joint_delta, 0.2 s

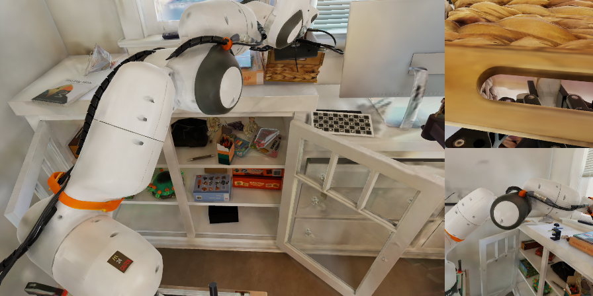R joints -24 47 -5 -57 17 137 -34, 812 -386 443, 54 -12 -83, 7 99 -10, 23. Camera -186 -253 853, 76 12 -64, 10 -99 -7

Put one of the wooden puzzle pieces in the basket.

R486541516569512501483477
